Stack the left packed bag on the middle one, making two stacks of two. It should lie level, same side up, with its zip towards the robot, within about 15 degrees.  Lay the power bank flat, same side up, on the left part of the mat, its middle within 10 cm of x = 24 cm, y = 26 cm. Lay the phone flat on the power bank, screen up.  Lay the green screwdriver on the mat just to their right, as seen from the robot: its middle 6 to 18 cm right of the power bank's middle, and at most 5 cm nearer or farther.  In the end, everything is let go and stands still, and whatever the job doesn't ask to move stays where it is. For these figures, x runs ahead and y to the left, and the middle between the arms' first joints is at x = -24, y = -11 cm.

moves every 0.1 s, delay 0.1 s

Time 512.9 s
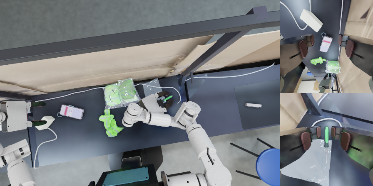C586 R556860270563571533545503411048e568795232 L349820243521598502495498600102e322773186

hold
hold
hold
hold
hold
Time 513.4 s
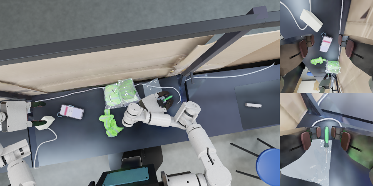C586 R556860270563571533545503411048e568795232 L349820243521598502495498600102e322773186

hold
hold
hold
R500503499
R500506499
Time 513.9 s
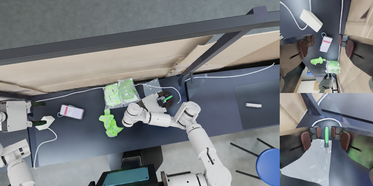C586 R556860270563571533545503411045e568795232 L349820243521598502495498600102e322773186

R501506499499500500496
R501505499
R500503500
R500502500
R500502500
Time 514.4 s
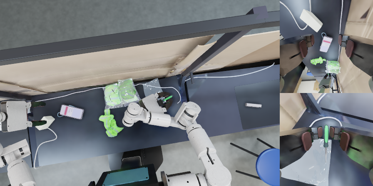C586 R556862270563571533545502411037e568796232 L349820243521598502495498600102e322773186

hold
R500502500500500500489
R500502500500500500490
R500501500500500500496
R500501500500500500493
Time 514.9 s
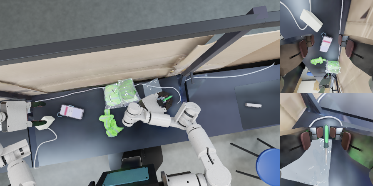C586 R556862270563571533545502411023e568796231 L349820243521598502495498600102e322773186

R500501500500500500482
R500500500500500500487
R500500500500500500495
hold
hold
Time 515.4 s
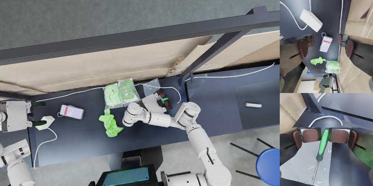C586 R556863270562571533545502411000e568796231 L349820243521598502495498600102e322773186

hold
hold
R500494500
R500488500
R500486500
R500486500
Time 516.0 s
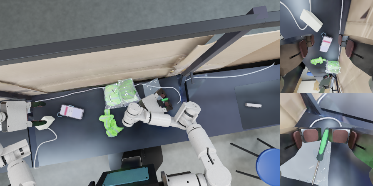C586 R556860270563571533545502411000e568795232 L349820243521598502495498600102e322773186

R499486501
R499490501
R500496501
Re500495504
Re500496503
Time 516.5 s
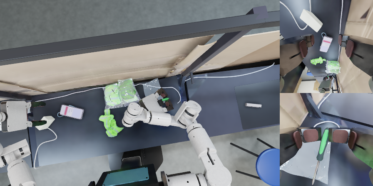C586 R556856270563571533545502411000e567793234 L349820243521598502495498600102e322773186

hold
hold
hold
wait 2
R495497498500497501500
R491493496499494502500
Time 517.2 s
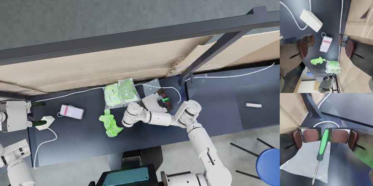C586 R556855270562571533546502411000e567792235 L349820243521598502495498600102e322773186

R493495497499496502500
R492495498499496502500
R490493497498495502500
R489492496498495503500
R489492496499495503500
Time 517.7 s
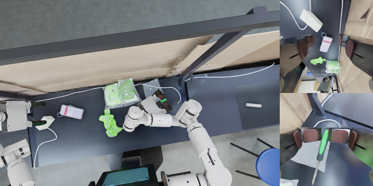C586 R551852268556574537553501415000e568791236 L349820243521598502495498600102e322773186

R492494497499496502500
R492494497499496502500e500490507
R490493497499496502500e500488508
R489492498499495502500
R489492497498495502500
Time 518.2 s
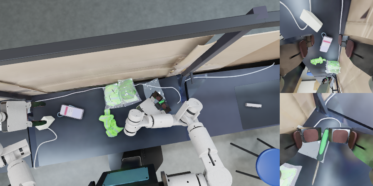C586 R546849266550577539560502420000e567787238 L349820243521598502495498600102e322773186

R489492496498495502500
R488492496498495503500
R492495498499497502500e500489507
R493496498499497502500e500487508
R490493498499496501500
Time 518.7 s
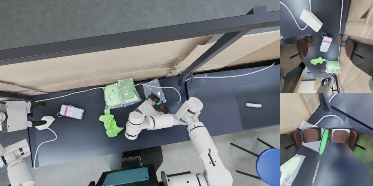C586 R541845263544581540566501425000e567784240 L349820243521598502495498600102e322773186

R488493497499496502500
R488493496498496502500
R488493496498495502500e499487507
R487493497498495503500e499485508
R489493498499496502500
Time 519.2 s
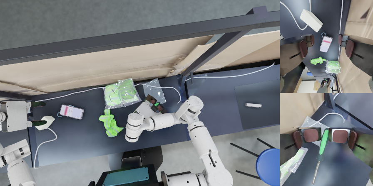C586 R535842261537583540572501430000e565779242 L349820243521598502495498600102e322773186

R489494497499496502500
R488494496498496502500
R488494497498496502500e498484506
R487495497498496502500e498482507
R488494498499496501500
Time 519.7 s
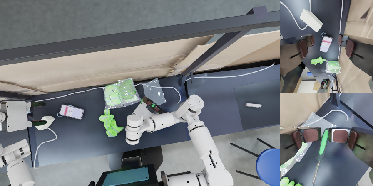C586 R528839259531586540577502436000e564774244 L349820243521598502495498600102e322773186

R487494497499496501500
R487494496498495502500
R491496498499497502500e501487505
R492497499499497501500e500485506
R490496499499496501500
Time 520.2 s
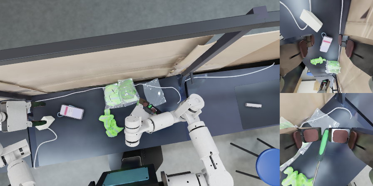C586 R522836258525588540581503442000e563769246 L349820243521598502495498600102e322773186

R487496497499496501500
R486496497499496501500
R487495497498496502500e497488503
R487495497498496502500e498487504
R487495498499496501500
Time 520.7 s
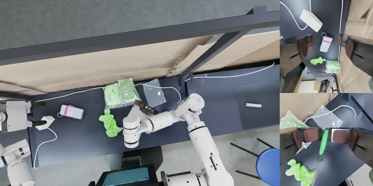C586 R515834256520590539585504448000e561765246 L349820243521598502495498600102e322773186

R491497498
R490497498499497501500
R488497498499496501500
R487497498499496501500
R487497497499496501500e497489502
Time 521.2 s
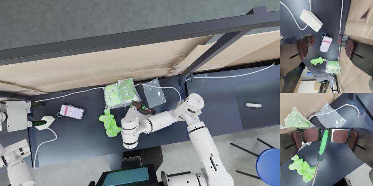C586 R510833255517591539588504453000e560762247 L349820243521598502495498600102e322773186

R486496497499497501500e497488502
R487496499499497501500
R486497498499496501500
R491498498499497501500
R491498498500497501500
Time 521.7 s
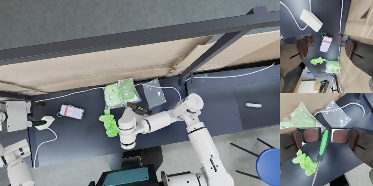C586 R503831254512592538591505459000e558758247 L349820243521598502495498600102e322773186

R488497498500497501500
R486497498499496501500
R486497498499496501500e497490501
R487497499499496501500e497489501
R487497499500496501500
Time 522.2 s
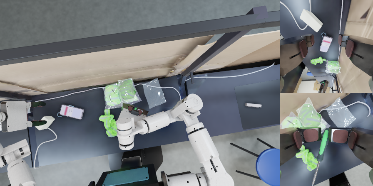C586 R496830253508593537593506465000e556756247 L349820243521598502495498600102e322773186

R487497498500497501500
R491498499
R491498499499497500500
R487498499499496500500
R486498499500496501500
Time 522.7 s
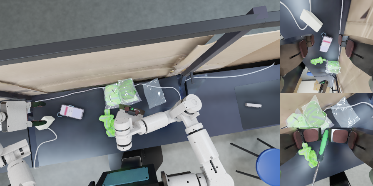C586 R491829252505593537595507470000e554754246 L349820243521598502495498600102e322773186

R486498499500496501500
R486497499500497501500e496491500
R486497499500497501500e496490500
R487498500500496500500
R491499499
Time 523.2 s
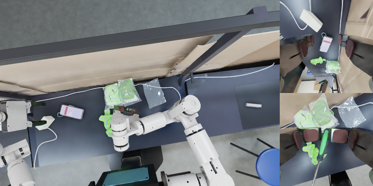C586 R483827252501593537597509477000e552751246 L349820243521598502495498600102e322773186

R491499499500498501500
R487498500501496501500
R486498500501496501500
R486498500500497501500
R486499500500497501500
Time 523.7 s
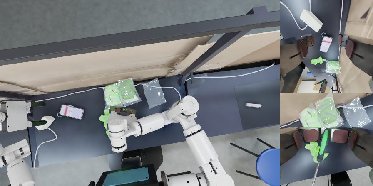C586 R477827251497593537598510483000e549749245 L349820243521598502495498600102e322773186

R486499500501496501500
R486498499501496500500e496491499
R491499500e497491500
R491499501500498500500
R488500500501497501500
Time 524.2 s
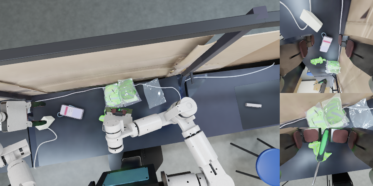C586 R470826252494592538599511488000e547747244 L349820243521598502495498600102e322773186

R486500500501496501500
R486500501501496501500
R486499501501497501500
R486499500501497501500
R486499500501496501500
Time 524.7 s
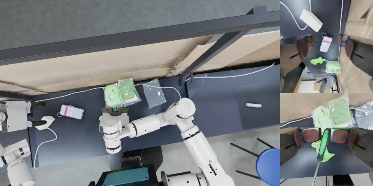C586 R463826252490592539599513495000e545746243 L349820243521598502495498600102e322773186

R491500500
R491501501501498501500
R488501502501497501500e498493499
R486501501501497501500e497492499
R487500502502497501500
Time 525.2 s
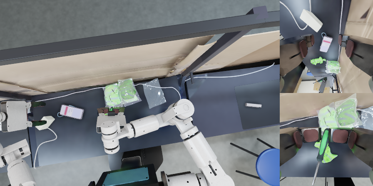C586 R456826252486591540599515500000e544745242 L349820243521598502495498600102e322773186

R486500501502496501500
R486501502502497501500
R486501501501497501500
R491501500
R491501501501498500500
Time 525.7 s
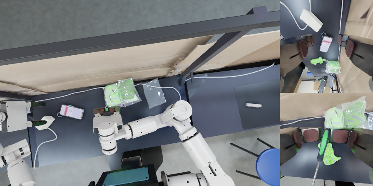C586 R449826253482589541598517507000e542744241 L349820243521598502495498600102e322773186

R488502502502497501500
R486503502502497502500
R487503502502497501500
R487503502502497501500
R486502502502497501500
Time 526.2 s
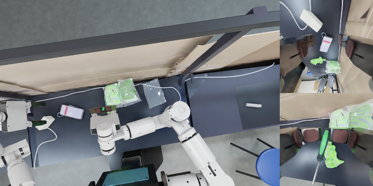C586 R443827254478587543598518512000e541745240 L349820243521598502495498600102e322773186

R487503501502496501500
R491502500
R492503501501498501500
R488504503502497502500
R487505503502497502500
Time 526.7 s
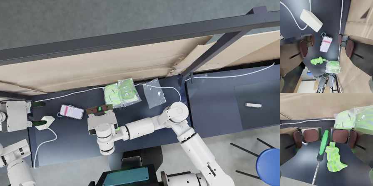C586 R437828255474585545596520518000e540746239 L349820243521598502495498600102e322773186

R488504503502497502500
R488504502502497501500
R487505502502497501500
R487505502502497502500
R492504502
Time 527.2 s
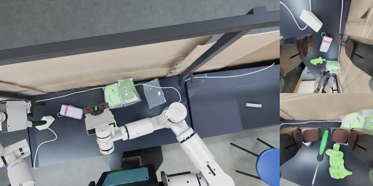C586 R430830257469583547594522524000e539748239 L349820243521598502495498600102e322773186

R492504502501498501500
R490506503502498502500
R489507503502498502500
R489507503502497502500
R488507503502497502500
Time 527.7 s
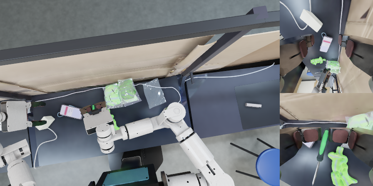C586 R424833258464580548593525529000e539750238 L349820243521598502495498600102e322773186

R489508503502497502500
R489508504502497502500e501514498
R493505502e500513497
R493506501501499501500
R491508503502498502500
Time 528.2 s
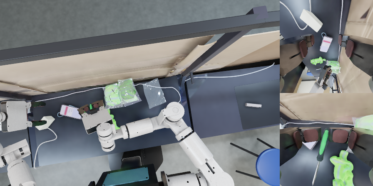C586 R419836260459577549590526534000e540755238 L349820243521598502495498600102e322773186

R491510504502497502500
R491510503502497503500
R491509503502498503500
R492509503502498502500e502516497
R493507502e502516496
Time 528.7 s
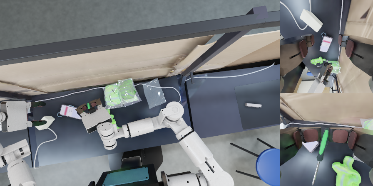C586 R413840262453573550587529539000e542759238 L349820243521598502495498600102e322773186

R495507501501499501500
R494506502501498502500
R495507502
R496507503501499501500
R496505502e503514497
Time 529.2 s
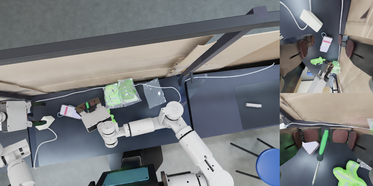C586 R410843263450571550586531542000e543764237 L349820243521598502495498600102e322773186

R497505502501499501500e504515497
R496505500
R497504501501499501500
R497503501
R499503501
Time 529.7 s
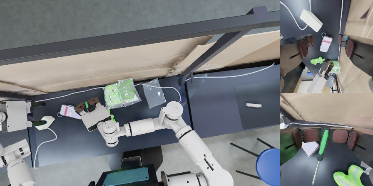C586 R408845264448569550584531544000e544769236 L349820243521598502495498600102e322773186

R498502501500499501500e504511497
R498502501e504513497
R499504500
R498503500
R498502500501499501500
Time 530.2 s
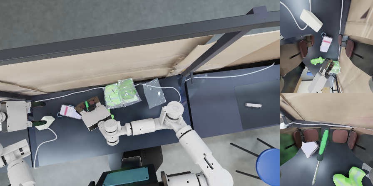C586 R408847265447568550584532545000e545773235 L349820243521598502495498600102e322773186

R498502501
R499502500
R499502501e502510496
R498502501e502512495
R498502499500500501500
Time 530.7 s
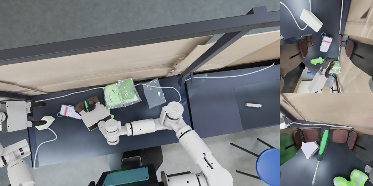C586 R406848265446567550583532546000e545775234 L349820243521598502495498600102e322773186

R499502500
R499502500
R499502501500499501500
R498502501
R500502501e501507497
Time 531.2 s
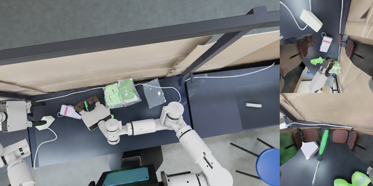C586 R406849265444566550582533547000e546777234 L349820243521598502495498600102e322773186

Re500506497
hold
hold
hold
R500506500
R500512500
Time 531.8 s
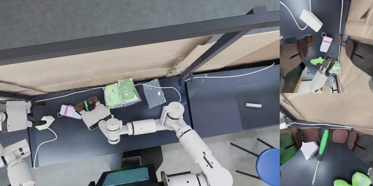C586 R405849265444566550582533547000e547779233 L349820243521598502495498600102e322773186

R500515499
R500515499
R501515500
R501515500e502515491
R500515499e502516490
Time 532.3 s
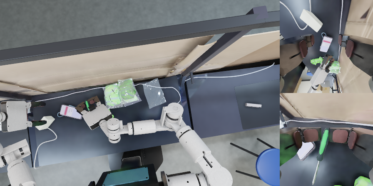C586 R406856265444566550582533548000e547782231 L349820243521598502495498600102e322773186

R500514498
R500507500500500500514
R501501500500500500508
R501498500500500500510
R500497500500500500506e500506496
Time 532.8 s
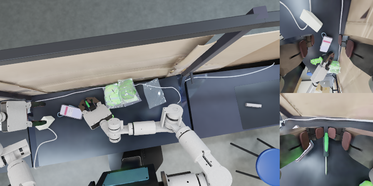C586 R405860265444566550581534547012e548786229 L349820243521598502495498600102e322773186

R500498500500500500515e500507495
R501499499500500500511
R500498500500500500521
R500498500500500500520
R500493500500500500522
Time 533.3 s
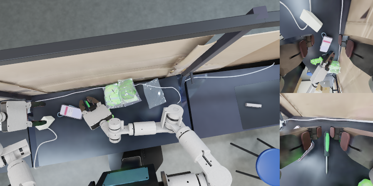C586 R405859265444566550581533548040e548787228 L349820243521598502495498600102e322773186

R500488500500500500515
R500486501500500500505e498500499
R500488501e498502498
R502489497500500500540
R505489495500500500540
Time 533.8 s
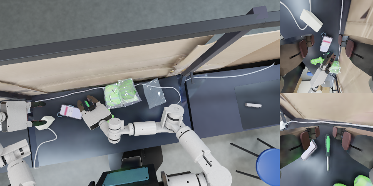C586 R406853265444566550581533547072e548787228 L349820243521598502495498600102e322773186

R505488495500500500515
R506488496
R504490496
R504490496
R505488495
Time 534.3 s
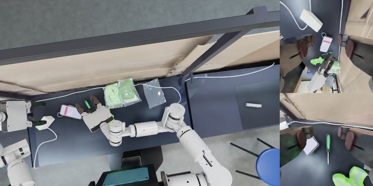C586 R408848262444566550581533548101e549786230 L349820243521598502495498600102e322773186

R506487495
R506488495
R504490496
R502495498
hold
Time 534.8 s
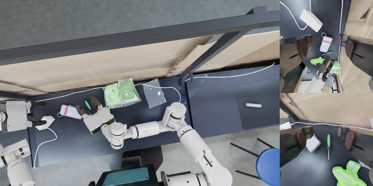C586 R411842260444566550581533548101e549784231 L349820243521598502495498600102e322773186

hold
hold
hold
hold
hold
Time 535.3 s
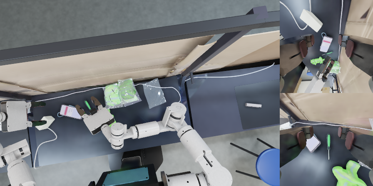C586 R411842260444566550581533548101e550784231 L349820243521598502495498600102e322773186

hold
hold
hold
hold
hold
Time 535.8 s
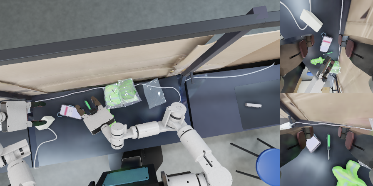C586 R411842260444566550581533548101e550784231 L349820243521598502495498600102e322773186

hold
hold
hold
hold
hold
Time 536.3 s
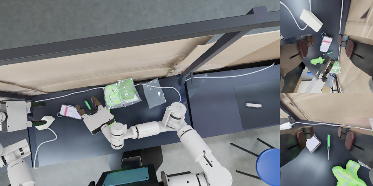C586 R411842260444566550581533548101e550784231 L349820243521598502495498600102e322773186

done
